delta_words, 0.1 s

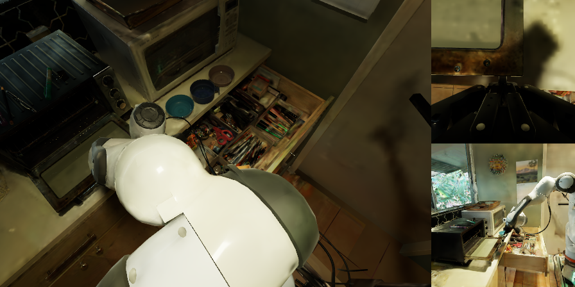R -265 737 402, -33 91 26, 63 1 77, 0. Camera 1027, -1 87 49, 100 1 0

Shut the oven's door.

R left 16 up 76 away 21 tipaway 2 cw 1 tipleft 1 open 1
